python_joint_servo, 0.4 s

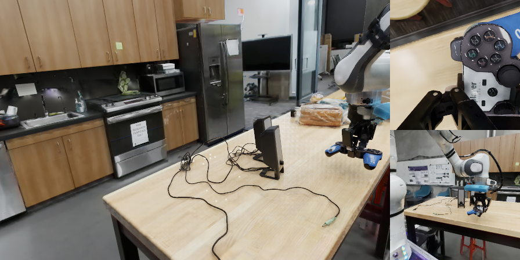R joints -11 0 -22 -138 1 138 -27, 407 -270 63, -1 0 -100, 12 99 0, 51. Camera 66 550 413, 81 -50 -30, -54 -84 -8
arm.servo_j([-0.192, -0.006, -0.391, -2.405, 0.021, 2.407, -0.479])
arm.gripper.move(0.051)

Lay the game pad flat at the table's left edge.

arm.servo_j([-0.143, -0.139, -0.324, -2.543, -0.031, 2.429, -0.323])
arm.gripper.move(0.011)
